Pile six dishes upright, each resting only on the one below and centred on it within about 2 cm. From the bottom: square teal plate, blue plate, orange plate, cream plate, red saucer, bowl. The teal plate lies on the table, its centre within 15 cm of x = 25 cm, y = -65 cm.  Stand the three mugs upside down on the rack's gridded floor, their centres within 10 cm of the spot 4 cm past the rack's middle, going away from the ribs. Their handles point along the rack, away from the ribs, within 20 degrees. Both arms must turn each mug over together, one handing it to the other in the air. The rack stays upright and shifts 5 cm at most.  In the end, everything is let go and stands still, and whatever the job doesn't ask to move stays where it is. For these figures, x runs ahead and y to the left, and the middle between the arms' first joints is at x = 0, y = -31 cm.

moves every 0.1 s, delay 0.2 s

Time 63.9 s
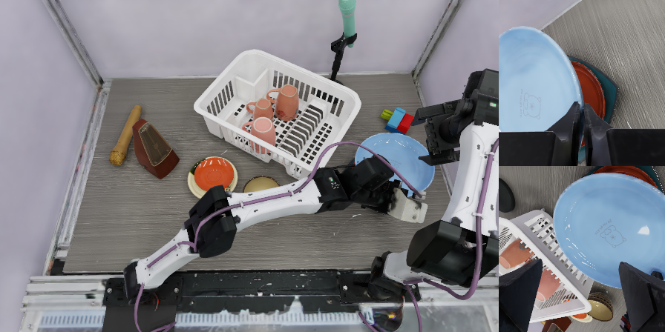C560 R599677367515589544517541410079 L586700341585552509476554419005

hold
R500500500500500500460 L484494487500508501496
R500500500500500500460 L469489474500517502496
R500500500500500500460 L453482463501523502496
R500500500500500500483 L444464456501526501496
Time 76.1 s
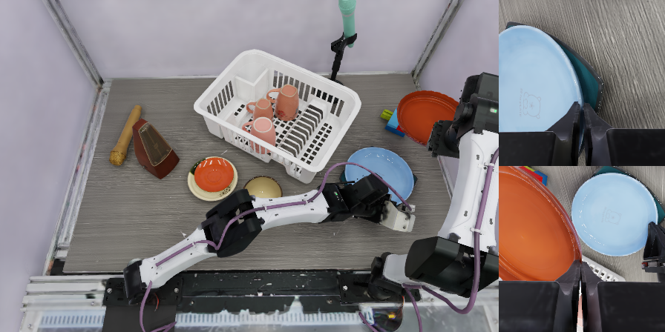C560 R603673360532589532475541412002 L587728347579559516477554419005

L498505499499500500512
L498504499498500500511
L495509498497500503500
L488505496496500503500
L482499493496500503500
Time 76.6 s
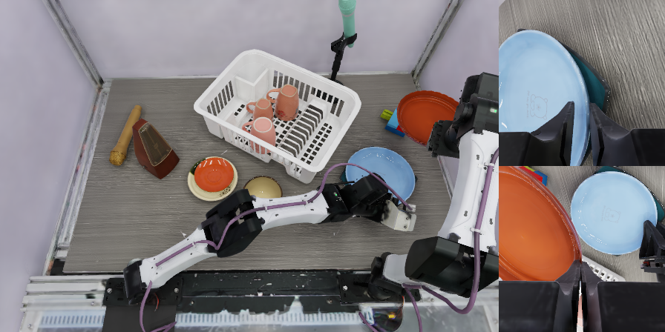C560 R603673360532589532475541412002 L589727348581556517478556420017

L472491491496500503500
L464487490496500504500
R493519496500497500499 L450486491496499506505
R487537491500493500499 L436495491494498510505
R481556487499489500499 L416517489492496518500
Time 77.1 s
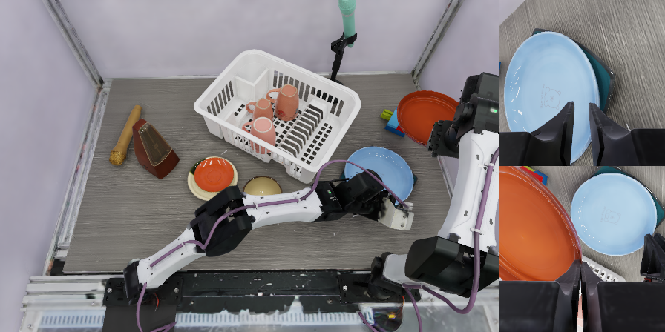C560 R603673360532589532476541412002 L584715347583552518480559422018

R478561487500486500499 L405532488490496524500
R477560494502484500499 L398542485490496527500
R477561497503483500499 L393547483490497529500
R480558499503484500499 L390550481491498529500
R482555500503484500499 L388552480491498529500
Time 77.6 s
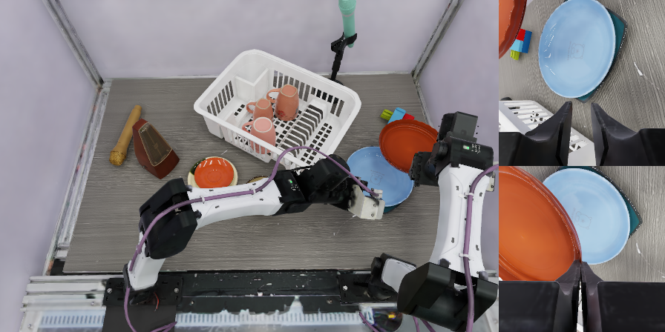C560 R596696351528590533485538409002 L556697347581553525483562423021

R485548502504486500499 L388554482492499528500
R487544503504488500499 L388555483492499527500
R490528505503490500499 L388558485492498526500
R492515506503493500499 L389561485492498525500
R494506507502494500499 L391566484491496524500
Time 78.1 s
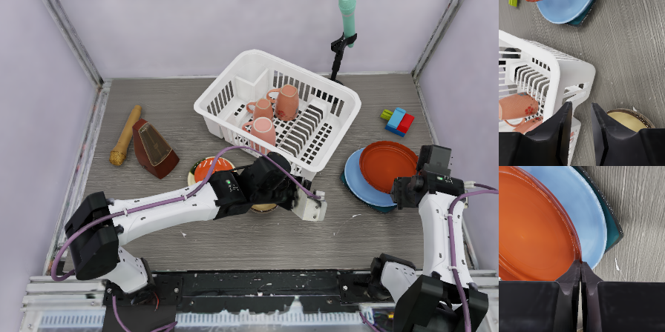C560 R592714348524590536495539408002 L523693347574559532480565426021

R494506504501495501499 L393570483490495523500
R493508500499496501499 L396577480489493522500
R493509499499496501499 L399581478488491521500
R494508498498497501499 L408587476488490519500
R496506498499498501499 L417591476488490518500
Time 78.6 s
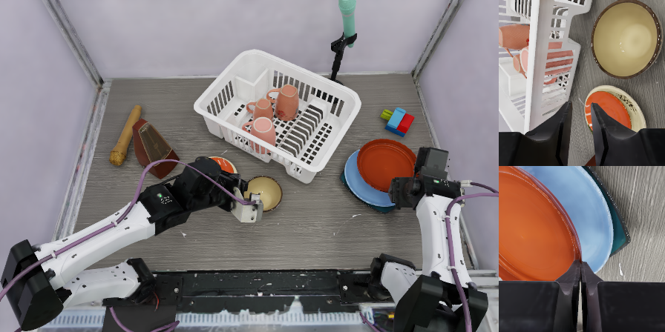C560 R592714350524588540498542409002 L486695351565559548485572432021

R499502499 L439592479492493515500
R499502499 L458589484496496513500
L478573486494500511500
L488556487491501509500
L493543487488500507500
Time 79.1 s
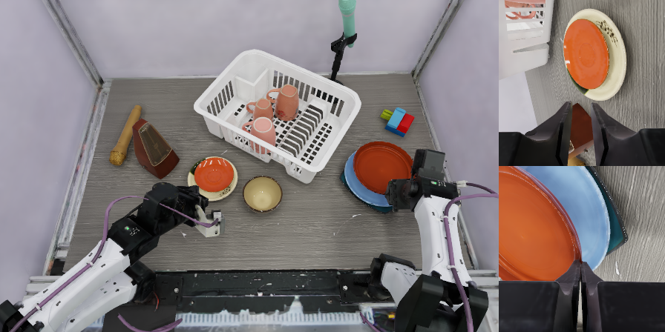C560 R590716350522589540500541409002 L460713350552556564487580441021

L492546484485500507500
L491551481482500508500
L490553480481500508500
L490550480482499508500
L492538483485500506500
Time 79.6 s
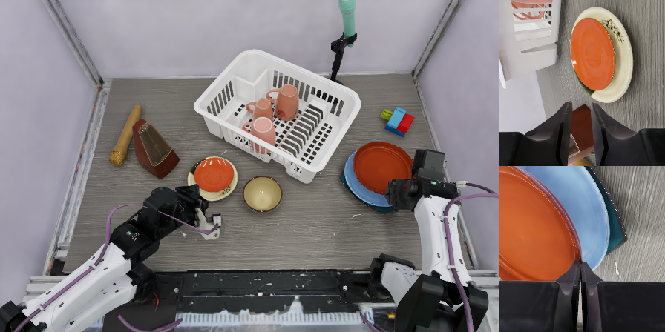C560 R590716350522589540500541409002 L461714351552555565486581443021

L496522487490500503500
L498511492494500501500
L500506495496500500500
L500503497
hold
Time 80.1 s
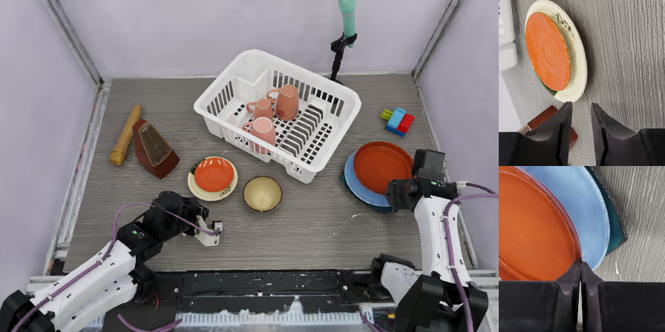C560 R590716350522589540500541409002 L458723347548566558482572433021

hold
hold
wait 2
R501509503 L504504509
R501517505 L507510517
R501525506 L512513522
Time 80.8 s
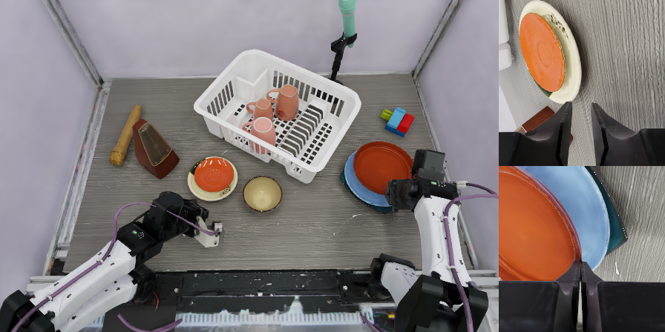C560 R590717350522589540500541409002 L458724347548567557482571432021

R501527508 L515513524503500498500
R502525508 L518505525507501496500
R502521508 L520499527509501494500
R503517508 L516493522509501494500
R503515507 L511493514507501496500
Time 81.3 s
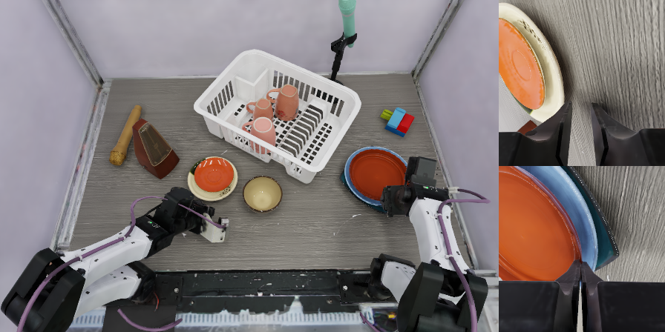C560 R590726349521590538500539408002 L461734351545572553481566427021

R503509507 L506494507504501497500
R502506504 L504494505503501498500
R501505501498501500514 L504494505503500498500
R500504500498501501513 L504494504503501498500
R500504500497501501511 L504494504503501498500
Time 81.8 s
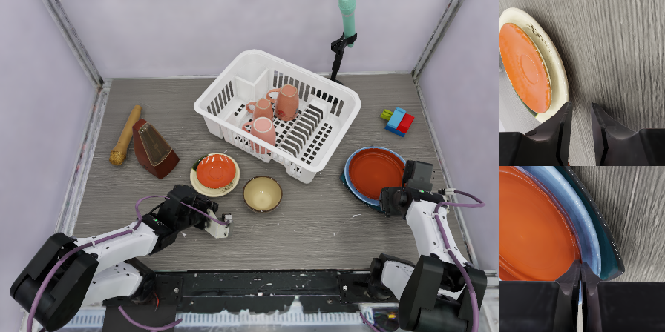C560 R590729352522588542501543410003 L463733354547568556482569430021

R500503499 L503494505503500498500
R499496496497500500500 L502496503
R497488493
R494477488
R493468485 L498502499
